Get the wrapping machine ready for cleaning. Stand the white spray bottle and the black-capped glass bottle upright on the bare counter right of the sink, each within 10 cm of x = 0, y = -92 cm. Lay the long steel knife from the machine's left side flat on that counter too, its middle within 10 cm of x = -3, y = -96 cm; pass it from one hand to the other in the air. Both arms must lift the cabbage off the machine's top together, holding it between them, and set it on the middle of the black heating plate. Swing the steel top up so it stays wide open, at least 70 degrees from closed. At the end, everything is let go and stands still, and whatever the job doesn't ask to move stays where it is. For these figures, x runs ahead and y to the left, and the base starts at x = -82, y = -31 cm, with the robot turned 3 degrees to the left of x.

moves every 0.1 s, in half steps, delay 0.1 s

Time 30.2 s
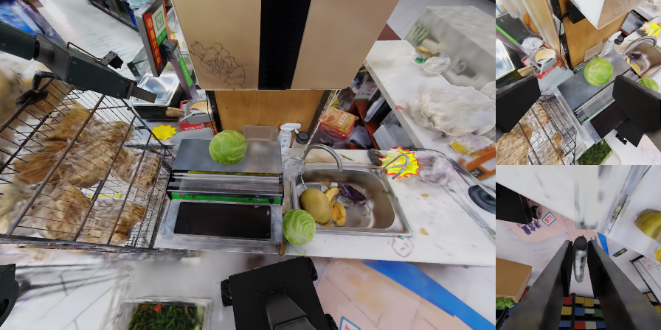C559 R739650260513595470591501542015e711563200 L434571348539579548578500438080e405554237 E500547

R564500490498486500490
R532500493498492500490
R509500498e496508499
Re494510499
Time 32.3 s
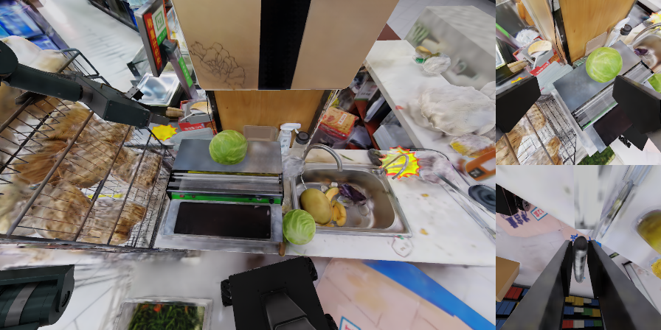C559 R751671258516594470587501549015e711583202 L433592348539579548578500438080e405574237 E500547

R498532502e507540495 L500532500e497538505
R500536502e507542495 L500536500e497542505
R502538500e505540497 L500536500e497540503
R500534502e507540495 L500536500e497540505
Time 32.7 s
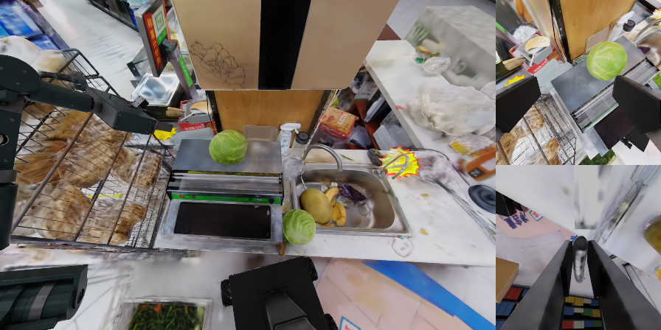C559 R751678258516594470587501549015e711590202 L433599348538579548578500438080e405580237 E500547

R500536500e508542494 L500538502e497542505
R500536500e507540495 L500536500e497540503
R500536500e503538497 L500534500e498538502
R498534502e507538495 L500534500e497538503
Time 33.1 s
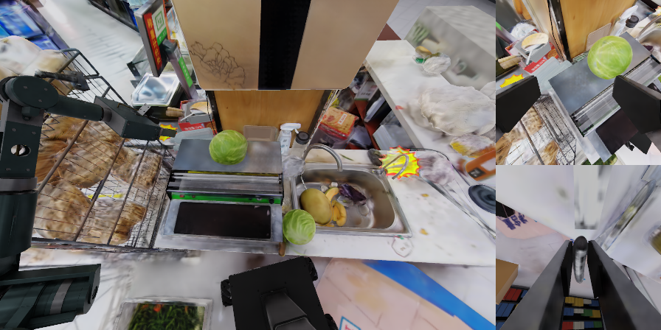C559 R751685258516594470587501549015e711597202 L433605348538579548578500438080e405588237 E500547

R500538500e507540495 L500538500e497542503
R502536498e505538497 L500536500e497538503
R500532502e507540495 L500532500e497538505
R500524500e507530495 L500524500e497530505
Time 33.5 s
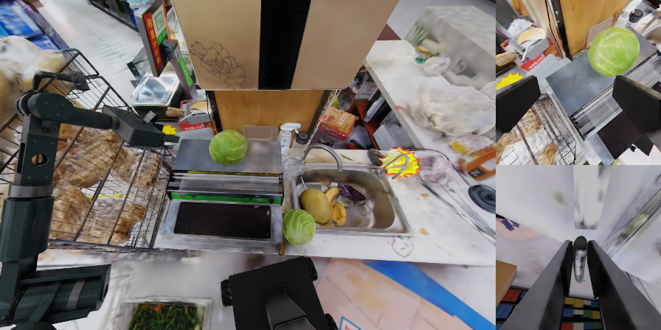C559 R751692258516594470587501549015e711603202 L433613348538579548578500438080e405594237 E500547

R500512500e505516495 L500512500e497514503
R500506500e505508497 L500506500e497508503
R500506500e505510495 L500506500e497508503
R500506500e507510495 L502506500e497510505
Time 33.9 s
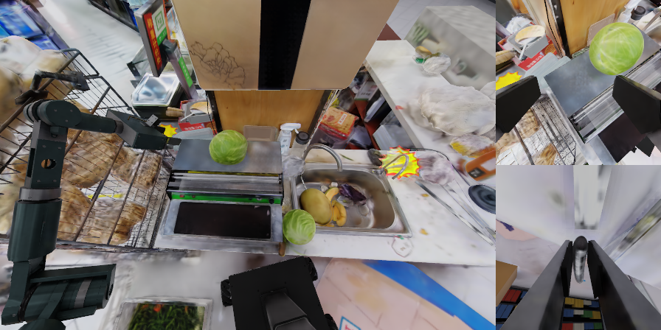C559 R751695258516594470587501549015e711606202 L433615348538579548578500438080e405597237 E500547

R500506502e507510495 L502506500e497510505
R500506500e507510495 L500506500e497512505
R500506500e510512494 L500506500e497512505
R500506500e510512494 L500506500e495512505
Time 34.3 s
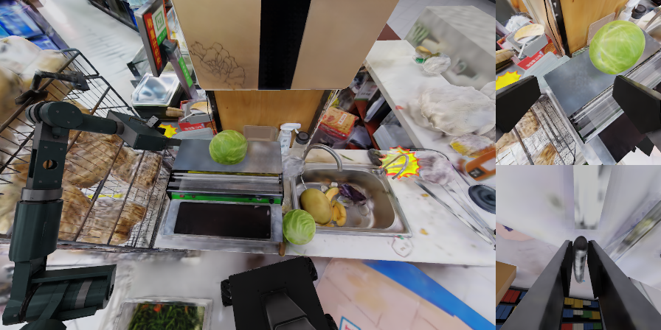C559 R751695259516594470587501549015e711607202 L433616348538579548578500438080e405598237 E500547

R500506500e510512494 L500506500e494514507
R500508498e505512495 L498506502e497512503
R500504502e505508497 L500504500e497508503
R500506500e505508497 L500506500e497508503
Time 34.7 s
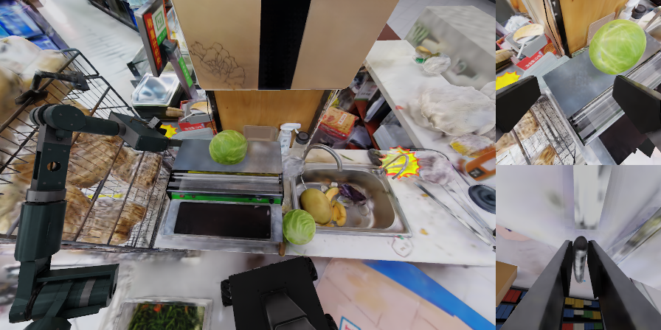C559 R751697258516594470587501549015e711608202 L433617348539579548578500438080e405599237 E500547

R500506500e505510495 L500506500e497510503
R500506500e505510495 L500506500e497510503
R500506500e507510495 L500506500e497512503
Re508508494 L502504500e497510505
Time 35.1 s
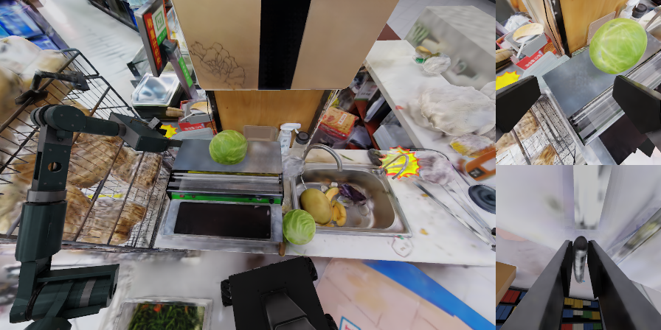C559 R751697259516594470587501550015e711609202 L433618348538579548578500438080e405600237 E500547

Re510508494 L502502500e495508505
Re510508494 Le495508505
Re510508494 Le495508505
Re510506494 Le495508505
Re510506494 Le495508505
Re510506494 Le495508505
Re510506494 Le495508505
Re510508494 Le495508505
R500512500
R498522500
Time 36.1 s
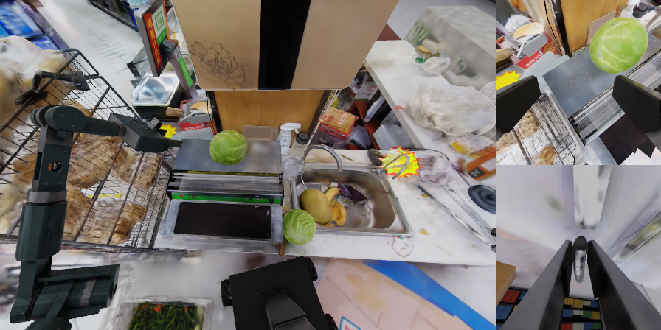C559 R751698259516594470587501550015e711609203 L433618348538579548578500438080e405600237 E500547

R498520500
R500518502
R500516500
R500512500
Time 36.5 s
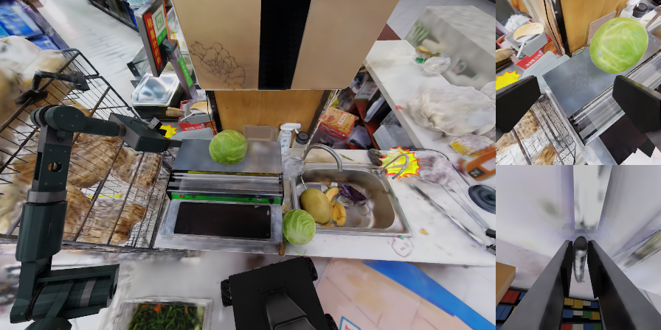C559 R750702259516594470587501550015e710610204 L433618348538579548578500438080e405600237 E500547

R500506500500500500522
R500502500500500500522
R500502500500500500510
hold
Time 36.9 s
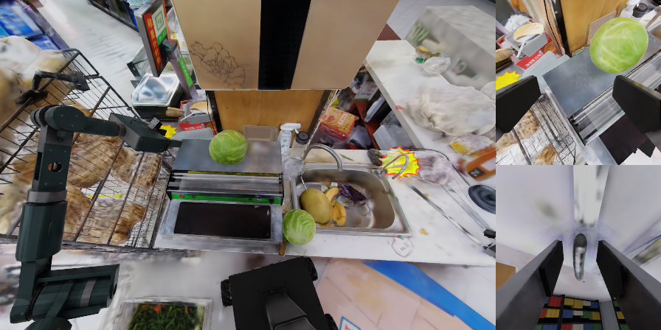C559 R750703259516594470587501550036e710610204 L433618348538579548578500438080e405600237 E500547

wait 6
R500486500
R500472500
R491456504
R481444510502498500500
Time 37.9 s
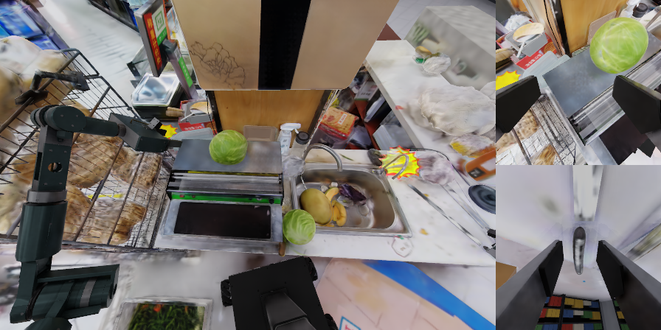C559 R750699258516594470587501549036e711610203 L433618348538579548578500438080e405600237 E500547

R451448526507492506507
R424456538508486508507
R410462545509484506509
R405462550510484508507
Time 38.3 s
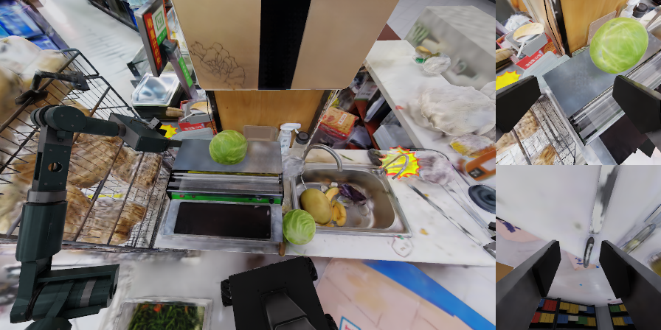C559 R738688265514596475583502555044e711609200 L433618348538579548578500438080e405600237 E500547

R403462550510484508508
R403462550510484508507
R400462551512484509509e489520520
R400462551512484509507e490520526
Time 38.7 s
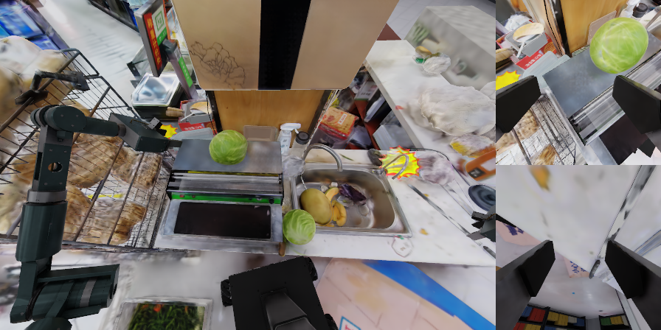C559 R717680275511598484576502565057e710610202 L433618348538579548578500438080e405600237 E500547

R400462553510484508508
R402460552510484508507
R402458554512482511509
R400460551512484511507
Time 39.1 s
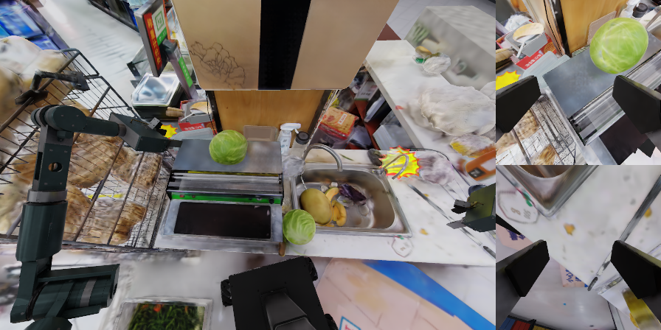C559 R696672286504600493568502573070e709612209 L433618348538579548578500438080e405600237 E500547

R402458554517486516506
R403456556520486521505
R405454557523488528500
R407452557523488534500
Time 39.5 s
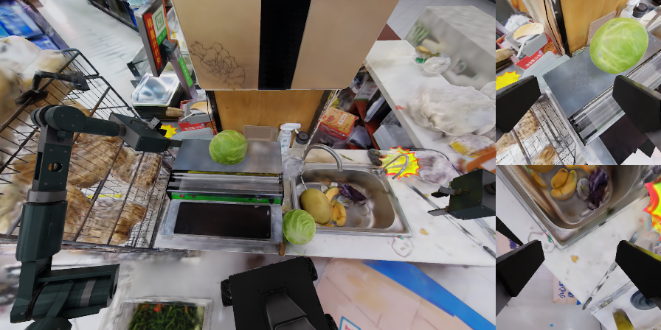C559 R675663298491599506559500580079e708613216 L433618348538579548578500438080e405600237 E500547

R409456559525490536500
R408458563526490539500
R409470566521490535500
R413480569517492533500
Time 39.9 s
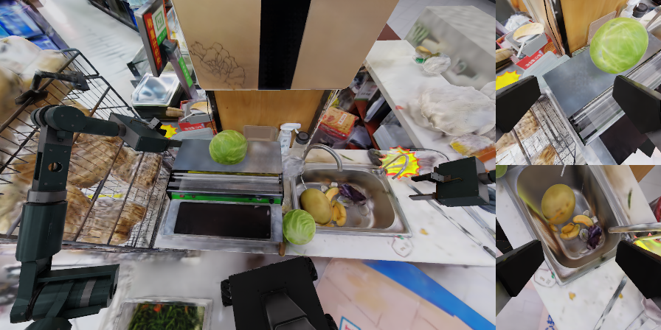C559 R654653311464590522552500585079e703618220 L433618348538579548578500438080e405600237 E500547

R414490573514490528500
R415502577511490523500
R414506581510490521500e459520565
R414510581508490520500e446526568
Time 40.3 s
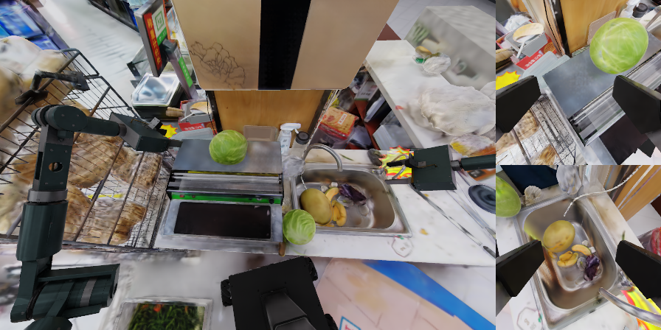C559 R636652327445579528546501589079e698622230 L433618348538579548578500438080e405600237 E500547

R412510583509490523500
R414510583509490523500
R414510583508490520500
R411508585508490520500
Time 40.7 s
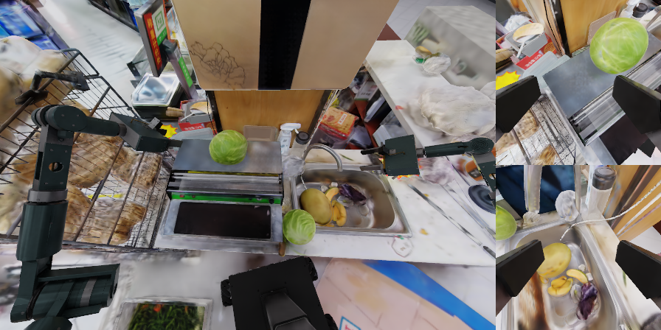C559 R619655345431567528539501592079e684627244 L433618348538579548578500438080e405600237 E500547

R410508584508490520500
R410508582508490520500
R412508583507492522500
R411508585507492522500
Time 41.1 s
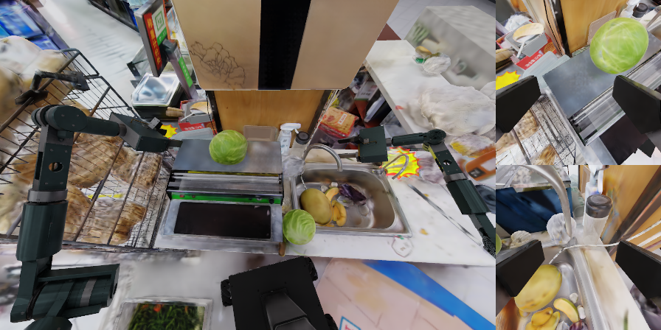C559 R601658363420555526531501595079e666627259 L433618348538579548578500438080e405600237 E500547

R419510578509498525500
R427512570510504529500
R446514549506506526500
R462510534506508520500
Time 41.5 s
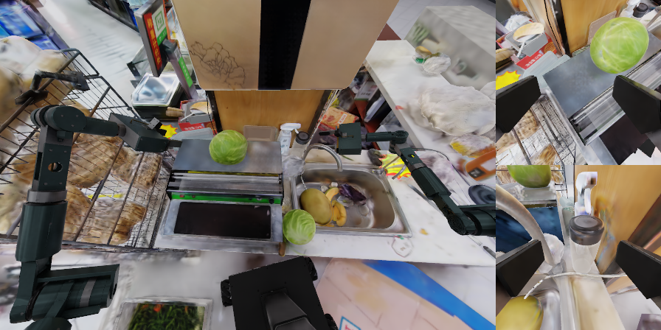C559 R585662377412538528530500595079e648623272 L433618348538579548578500438080e405600237 E500547

R482504518504504511500
R495502505
hold
hold
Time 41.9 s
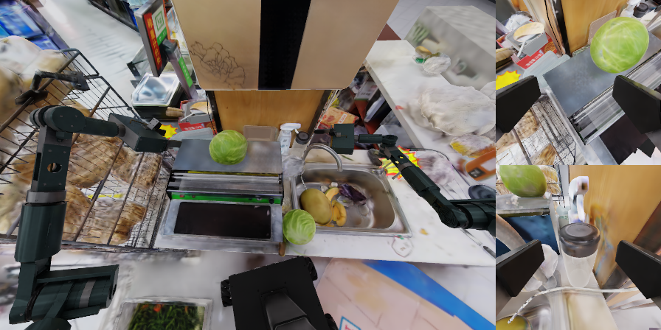C559 R581662381410531531533500594079e642620276 L432618348538579548579500438080e405600237 E500547

hold
hold
R483508504500502500500
R467514509500504498500
R460514512500504500500
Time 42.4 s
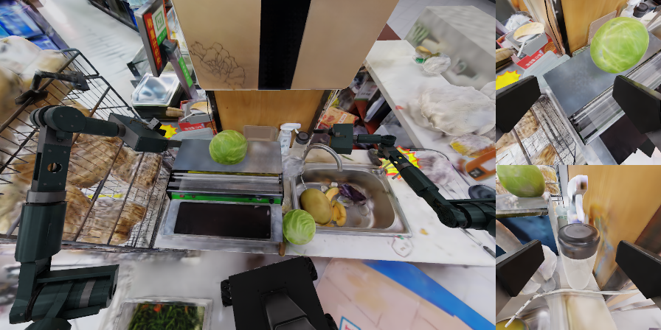C559 R579663382411531532534500594079e641620276 L432618348538579548579500438080e405600237 E500547

R460514512
R465512511500502500500
R469510511
R475508509
